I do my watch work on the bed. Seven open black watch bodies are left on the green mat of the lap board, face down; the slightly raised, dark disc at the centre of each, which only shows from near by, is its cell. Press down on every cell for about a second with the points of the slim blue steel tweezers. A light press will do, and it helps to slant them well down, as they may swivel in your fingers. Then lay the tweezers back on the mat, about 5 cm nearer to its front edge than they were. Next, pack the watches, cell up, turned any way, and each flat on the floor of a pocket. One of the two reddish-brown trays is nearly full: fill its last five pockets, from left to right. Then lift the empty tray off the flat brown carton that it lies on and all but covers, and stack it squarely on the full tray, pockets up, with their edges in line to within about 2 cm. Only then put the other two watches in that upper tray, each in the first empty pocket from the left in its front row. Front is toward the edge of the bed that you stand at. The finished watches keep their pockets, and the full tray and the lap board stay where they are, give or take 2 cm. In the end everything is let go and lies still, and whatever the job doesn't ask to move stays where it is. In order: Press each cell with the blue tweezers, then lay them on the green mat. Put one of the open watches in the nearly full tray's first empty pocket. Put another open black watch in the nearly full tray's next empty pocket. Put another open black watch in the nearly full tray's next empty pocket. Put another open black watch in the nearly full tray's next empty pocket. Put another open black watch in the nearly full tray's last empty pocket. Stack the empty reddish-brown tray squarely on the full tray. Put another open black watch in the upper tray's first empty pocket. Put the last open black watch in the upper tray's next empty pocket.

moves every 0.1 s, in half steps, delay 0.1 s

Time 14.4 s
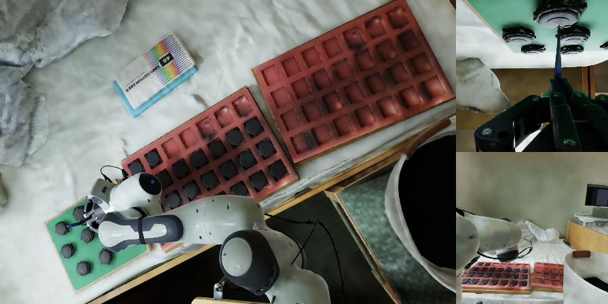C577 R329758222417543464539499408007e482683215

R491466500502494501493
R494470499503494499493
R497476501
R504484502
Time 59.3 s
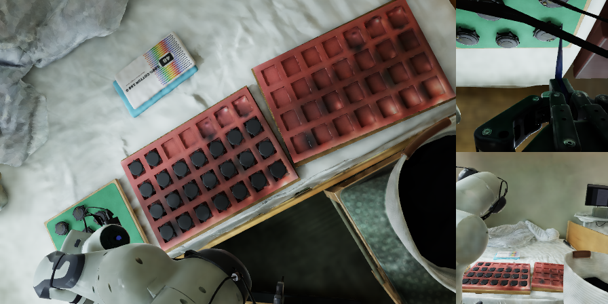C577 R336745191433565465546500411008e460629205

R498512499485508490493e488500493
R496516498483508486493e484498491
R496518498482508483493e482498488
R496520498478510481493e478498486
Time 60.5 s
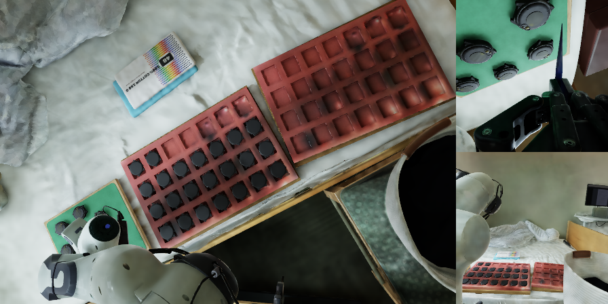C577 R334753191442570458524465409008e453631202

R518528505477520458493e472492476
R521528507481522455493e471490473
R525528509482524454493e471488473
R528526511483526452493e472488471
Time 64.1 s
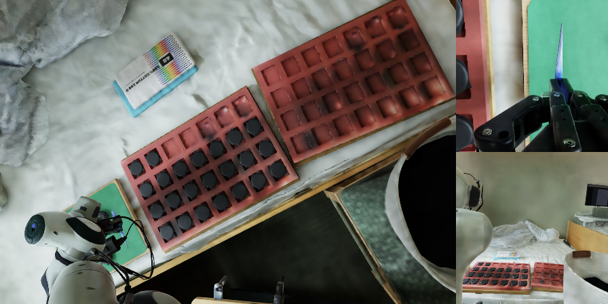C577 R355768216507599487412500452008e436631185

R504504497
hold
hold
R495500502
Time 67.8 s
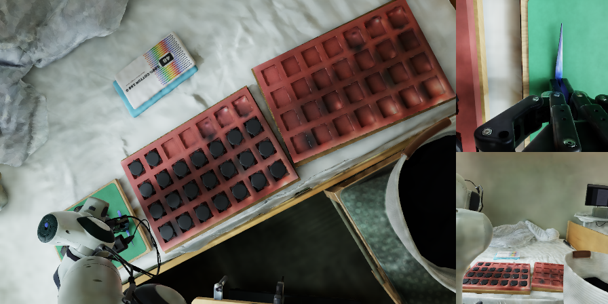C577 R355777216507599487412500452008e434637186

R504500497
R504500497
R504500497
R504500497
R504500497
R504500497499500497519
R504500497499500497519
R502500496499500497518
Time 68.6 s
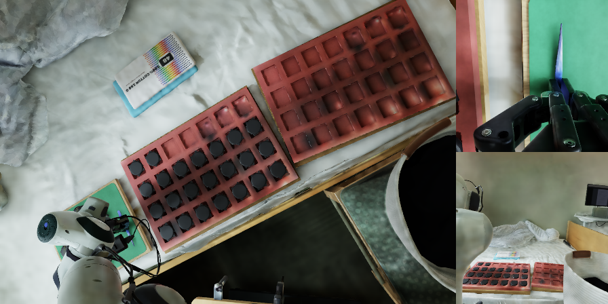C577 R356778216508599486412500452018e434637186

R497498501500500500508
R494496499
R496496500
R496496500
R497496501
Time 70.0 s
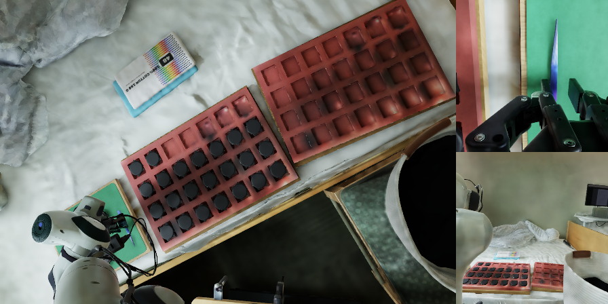C577 R353772217506599488413500450026e434636185

R436460517511472506500
R421476523512466507500
R415490526514464508500
R413502530513466509500
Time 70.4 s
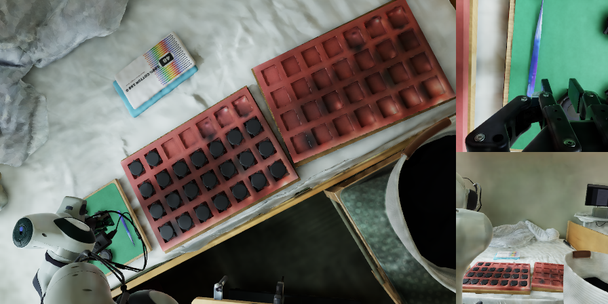C577 R343766220504600494422499438026e432637183

R427520529511472506536
R440534526509478505536
R461544522505484503533
R475550516504490502524
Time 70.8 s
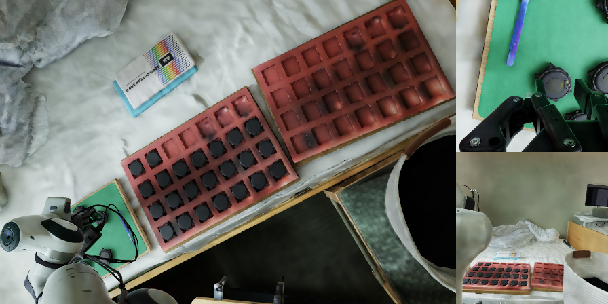C577 R334768222501600498430499429047e429645182

R486538513502494501515
R492522511503498499506
R492508510
R494500506
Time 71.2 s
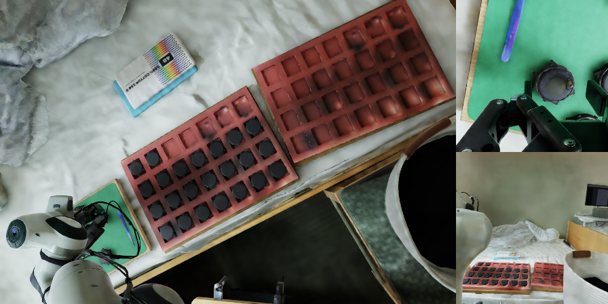C577 R332773223500600499431499428063e428650182

R495498504
R498500504
R500502504
R501502503
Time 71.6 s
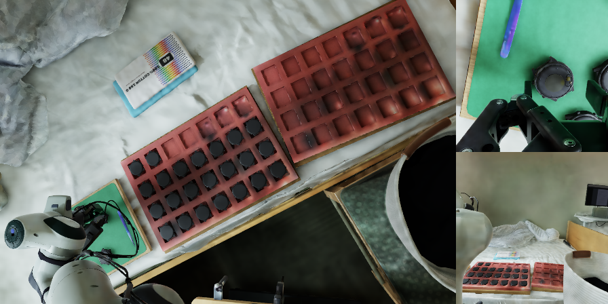C577 R332772224501600499431500427063e428651182

hold
hold
hold
hold
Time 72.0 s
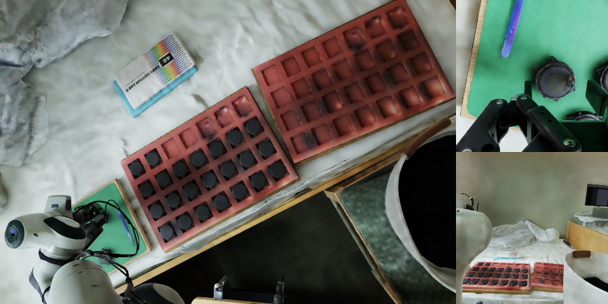C577 R332773224501600500432500427063e428652182

hold
R502510501
R502520501
R502528501
R502532501
R499524502
R496514503
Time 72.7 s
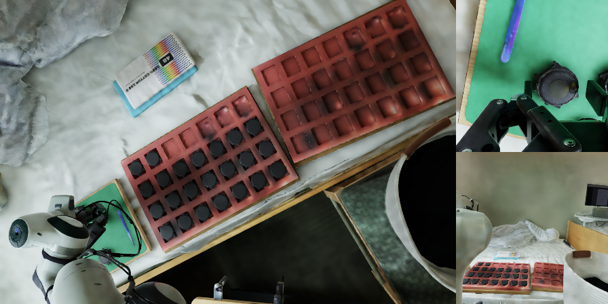C577 R333777224502600499431501427063e428654182

R494506503
R494500503
R494500503
R495500502
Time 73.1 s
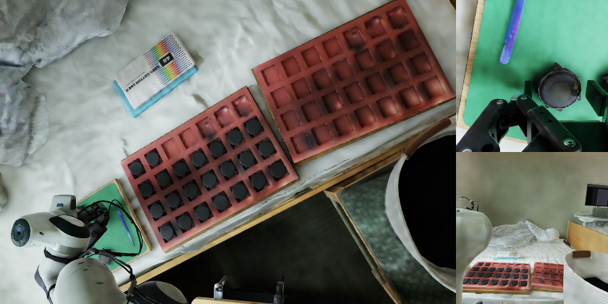C577 R332777224501600499431500427063e428655182

R497502501501500503460
R499502502501500503460
R499502502501500503460
R499502502501500503460
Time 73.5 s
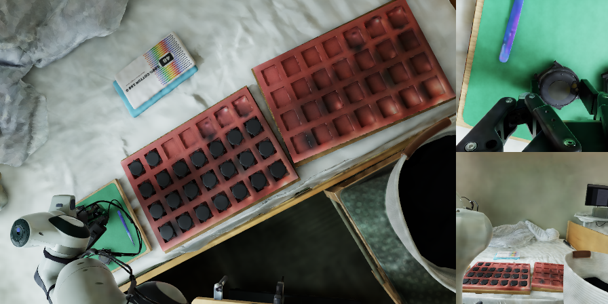C577 R332777224501600500431501427046e428655181

R500502500501500503460
R500502500499500502460
R501502498500500500460
hold
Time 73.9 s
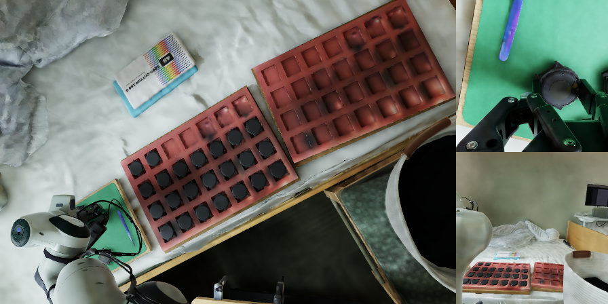C577 R332777224501600500431500427046e428655181

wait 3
R501488498
R501472498
R504448500
R510424503
R530416516499504497490
R548414529497506496490
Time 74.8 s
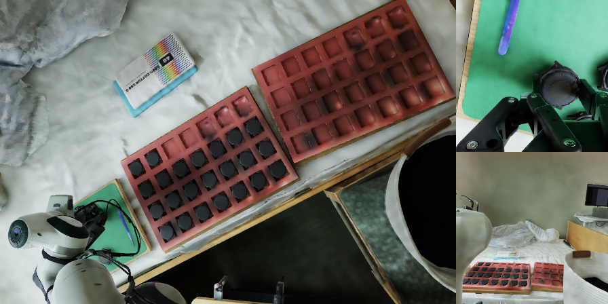C577 R330773225499600501432500427046e429652182

R576434548497510496490
R596452562496512495490
R615468574495514497490
R624474581495514497490
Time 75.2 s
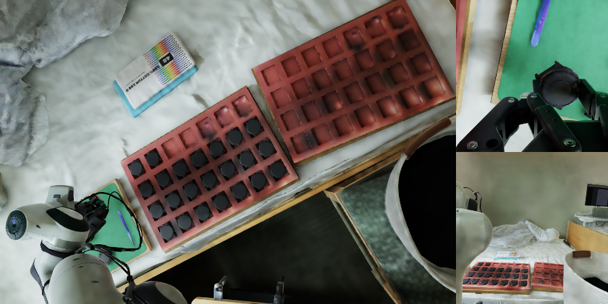C577 R340767236499600502427501431046e433644186

R629476584495514497490
R629472584495514497490
R626470582496512500490
R622468580496512500490
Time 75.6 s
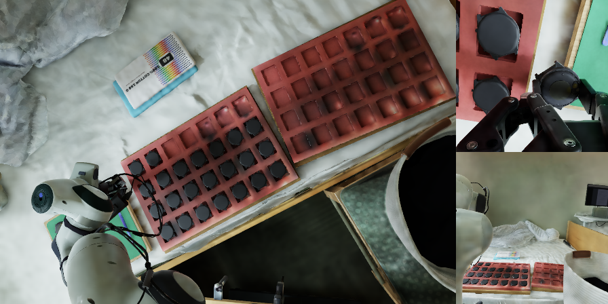C577 R358767252500600503421502439046e440638193

R621468580493512501490
R619470579493512501490
R614470578492512502490
R611472576492512502490
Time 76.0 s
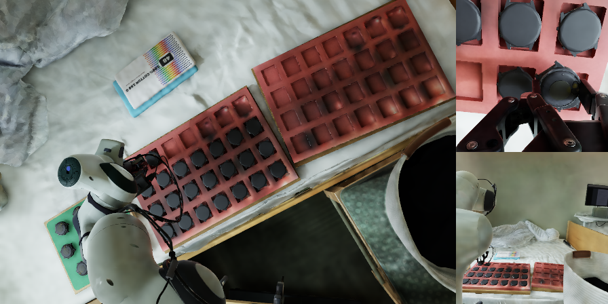C577 R377767267501600503416502446046e448635199

R598474567494510503490
R586474560494508503490
R564480542494506503490
R547486530494504503490
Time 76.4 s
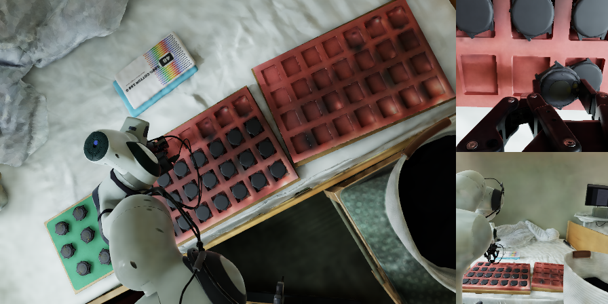C577 R392766280501600502413502452046e455634204

R525498513495502502490
R508510502495500502490
R497510494494498503490
R490506492494496503490
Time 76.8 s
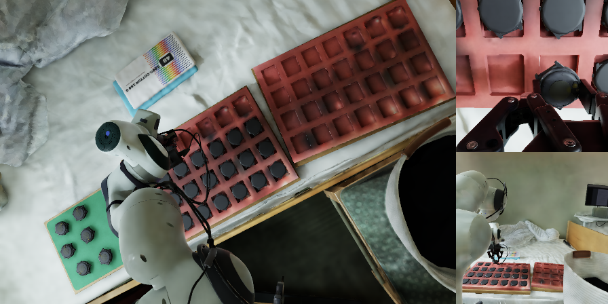C577 R397768282502600502412503453046e457635205

R489500494495496504490
R488494498495496504490
R488492498495496504490
R490492497494496503490
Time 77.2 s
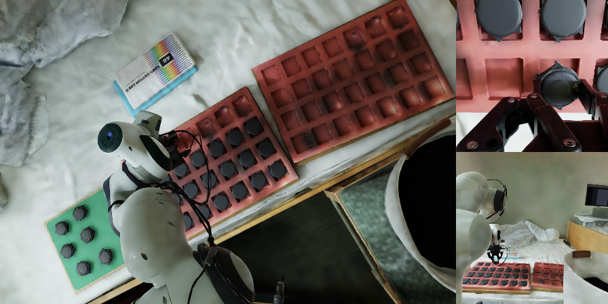C577 R396769282501600502412502453046e457635205

R490492497
R494492499
R496494498
R499496497
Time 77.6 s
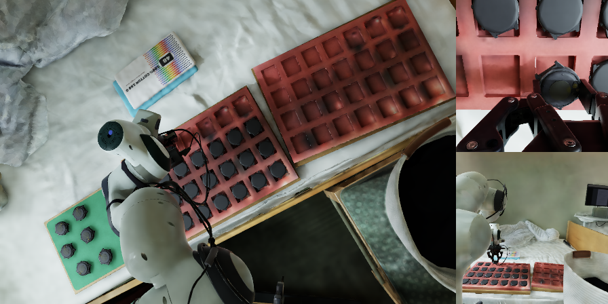C577 R395768282499600501412500452046e457635205

R500498496
hold
hold
hold
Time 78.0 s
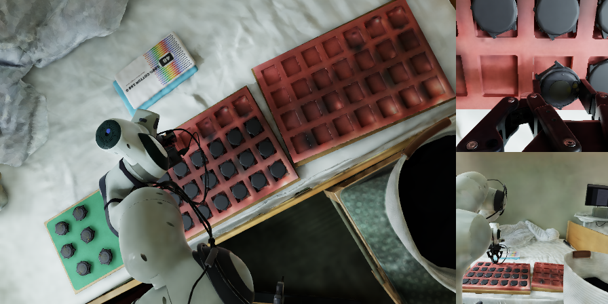C577 R395767281500600499413500451046e457635205

hold
hold
hold
hold
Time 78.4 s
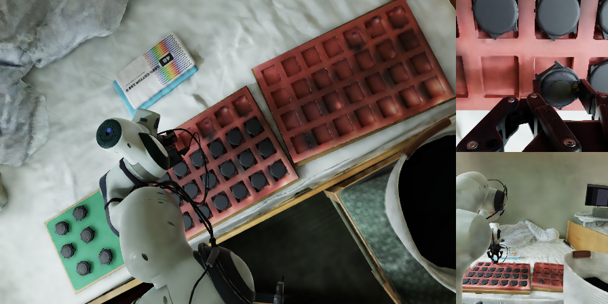C577 R395768281500600499412499452046e457636206

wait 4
R500508504
R502514505
R503518506
R503520506
R502520505
R501520507
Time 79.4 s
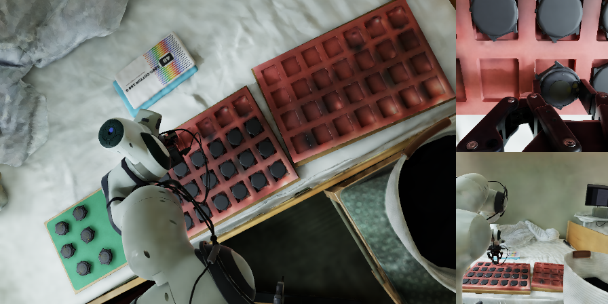C577 R396770281500600498412499452046e457637206

R499518506
R499518506
R499518506
R499518506
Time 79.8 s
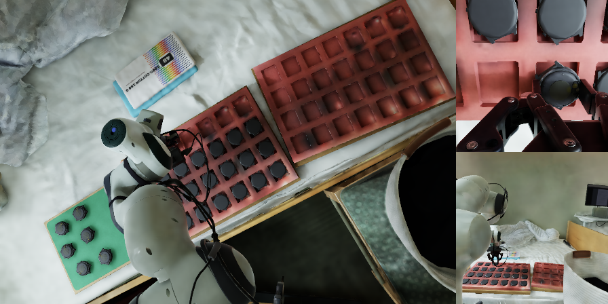C577 R396773281500600498412499452046e456639207

R499514506
R498508508
R498504508
R498504508
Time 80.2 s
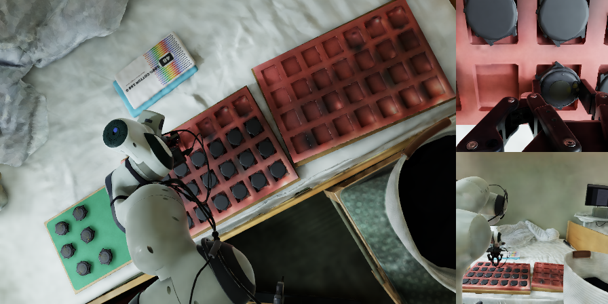C577 R396774281500600498412499452046e456640207

R499504506
R499504506
R499504506
R499504506
R499504506
R499504506
R500504504
R500504504
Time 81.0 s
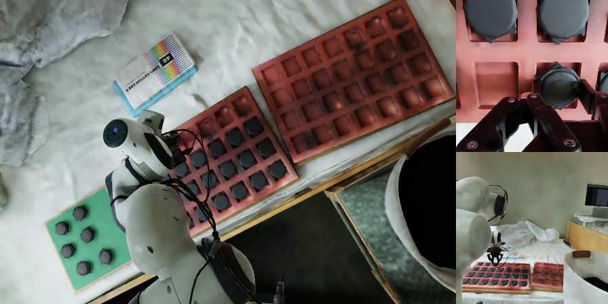C577 R395774282500600498412499452046e456641207

R501504503
R501504503
R501504503
R501504503
R501504503
R501504503
R501504503
R501504503
R501504503503500499514
R501504503503500499507
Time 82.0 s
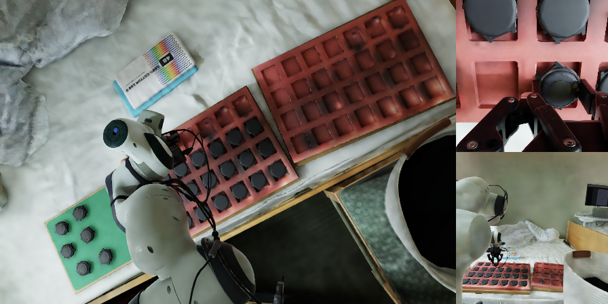C577 R395774282500600499412499452046e456641207

R501504503503500499507
R504502500
R504500497
R504500497
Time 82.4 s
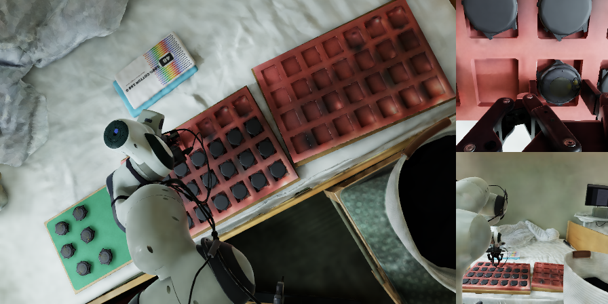C577 R395774283499600500412499452053e456641207

R504500497
R504500497
R504500497
R504500497
R504486497
R504472497
R499454493
R493436487
R481434467499494497500
R469438449497492496500
R453452420497486496500
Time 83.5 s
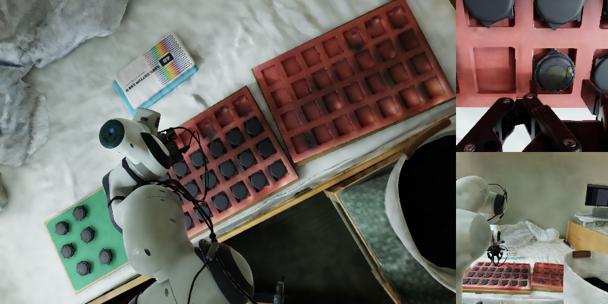C577 R391770283498600502413499450053e455639205

R438464400496484495500
R425472384497480496500
R415476376497478496500
R412476372499478497509
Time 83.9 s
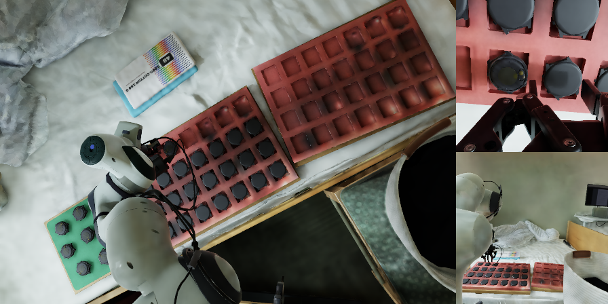C577 R378769271497600502420499440053e450637201

R411474374499480497509
R412474377499480497507
R413472380501482498500
R414474382501482498500
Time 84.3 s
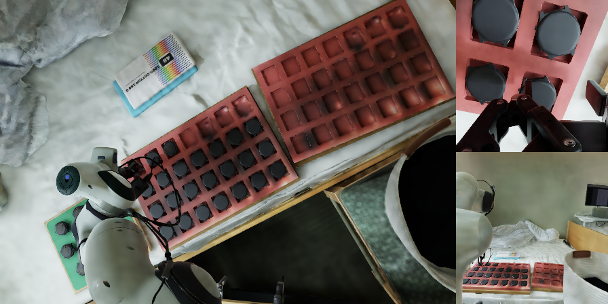C577 R362769254496600502429499430062e443637195

R413478384501482498500
R410480385501480498500
R406482387501480498500
R402486392501482498500
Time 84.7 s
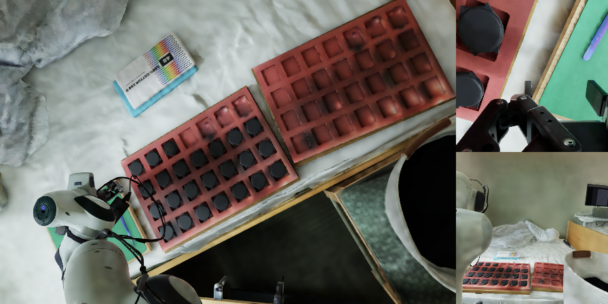C577 R347767237495600503439499421063e437637189

R400490395501482498500
R402494399500484496500
R407496404500484496500
R418496417500486496500
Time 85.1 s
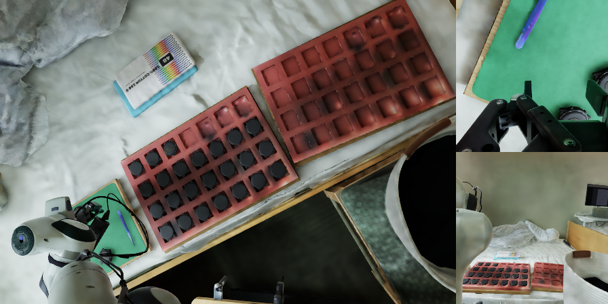C577 R331767221492600503449499414063e431641182

R429494429501488494500
R448506449499492493500
R463514464499496493500
R481524481498498495500
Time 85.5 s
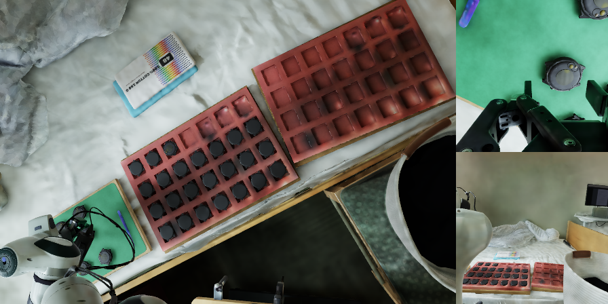C577 R321769211491600504456500410063e426647177

R493530492498500495500
R501520498498502492500
R502506501497502494500
R501492498497502494500
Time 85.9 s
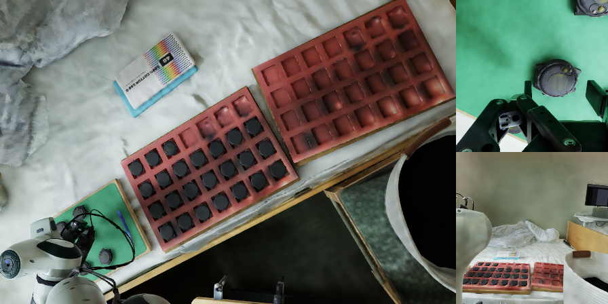C577 R319774210491600504456500410063e425653176

R502486496497500494500
R506482494498500492500
R507484492498500492500
R508486493497500494500
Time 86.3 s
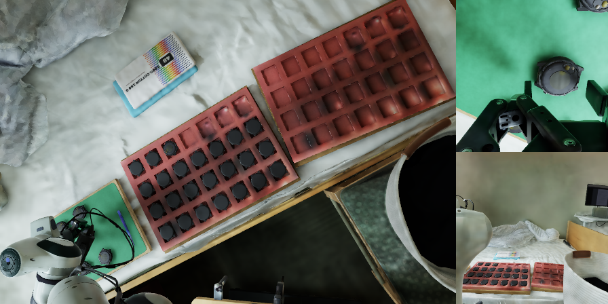C577 R319774210492600504456500410063e425654176

R509492496
R510496499
R509498500
R506498501
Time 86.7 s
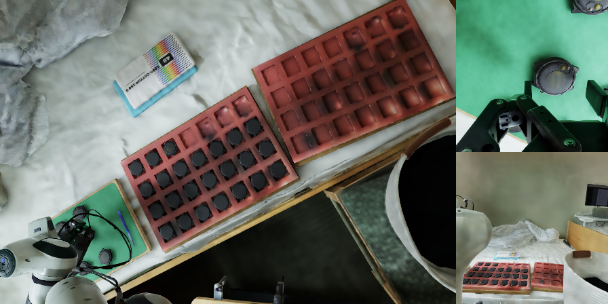C577 R319773210494600503456500410063e425654176

R504496500
R504496500
R503496499
R504498497
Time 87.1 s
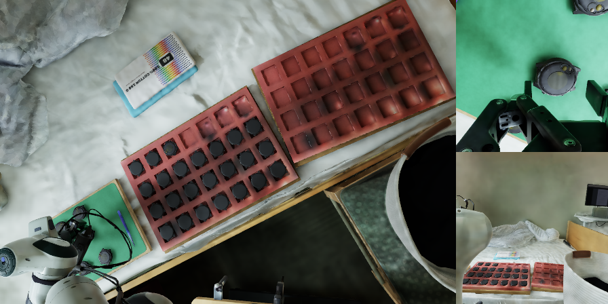C577 R319773210494600503456500410063e425654176

R504498497
R504498497
R504498497
R504498497
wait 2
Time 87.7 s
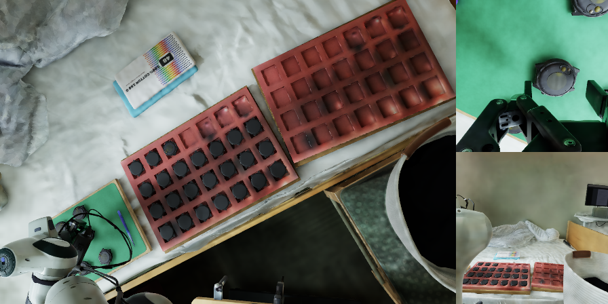C577 R320773209494600502456500410063e425653176

hold
hold
hold
hold
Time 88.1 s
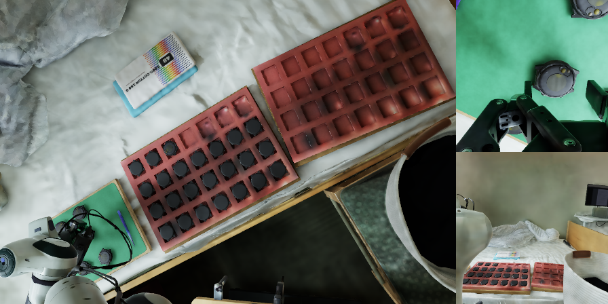C577 R320773209494600502456500410063e425653176

hold
R496510503
R496520503
R496528503
R496536503
R494534503
R490528506
R487522507
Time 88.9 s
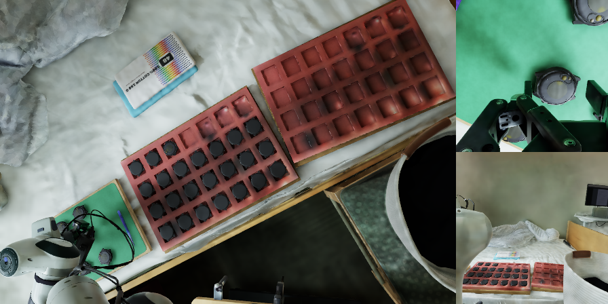C577 R321775208495600502456499410063e425654176

R484516509
R484514509
R484514509
R484514509503502504460
R485510507503500504460
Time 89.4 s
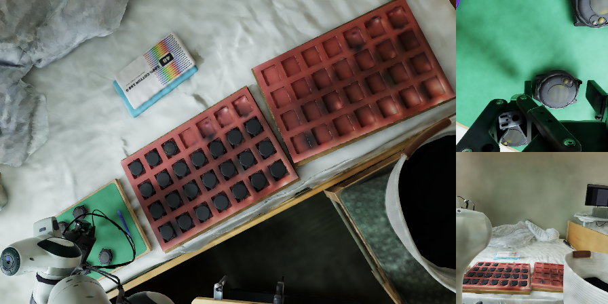C577 R321777209495600502456499410059e425655176

R485504506504500502460
R489500503504500502460
R496500500502500501460
R498498499500500500460
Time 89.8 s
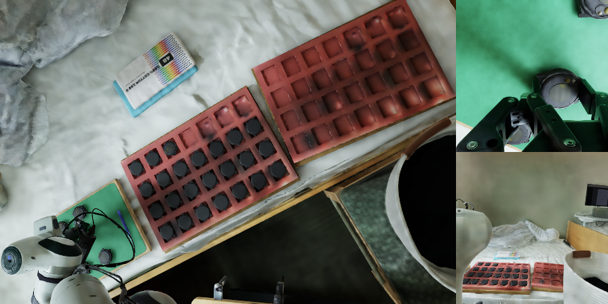C577 R319777210494600503456500410046e424658176

R501498498500500500460
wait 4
R503484499
R503470499
R508444502
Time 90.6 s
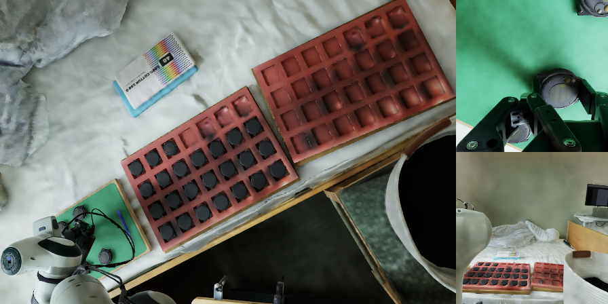C577 R319777210493600503456500410046e424657176

R511422504501502498490
R533418515499504497490
R555422525497508496490
R586444547497512494490
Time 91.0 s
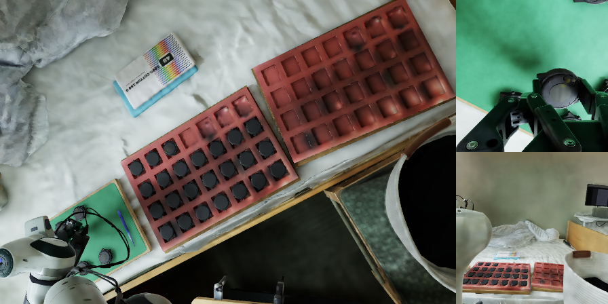C577 R318769212492600505456500410046e426652177

R608462561496516495490
R628476574496520495490
R639482580495524497490
R645482581495524497490
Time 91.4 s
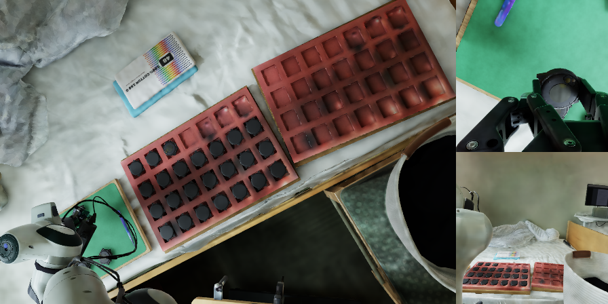C577 R330766225493600505450501413046e431643183

R646480580496526498490
R643476576496526498490
R641474575496526498490
R638474573494526499490
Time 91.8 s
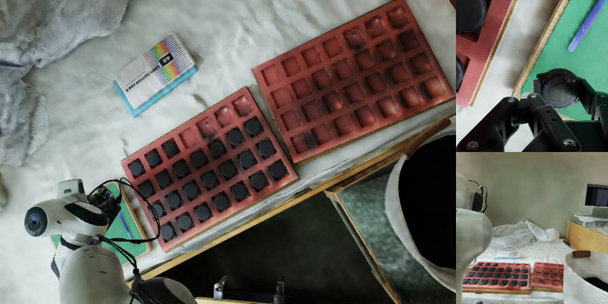C577 R349767242494600507441502419046e438636190

R636474572494526499490
R633476573493524501490
R632476572495524502490
R629478573495522502490
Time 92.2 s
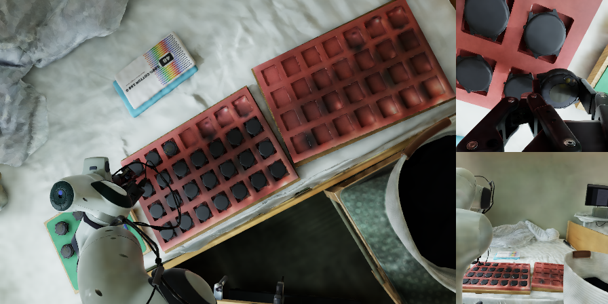C577 R368766258496600507432503427046e446632196

R627478572495520502490
R624478572494520503490
R622478573494520503490
R620478572494520503490
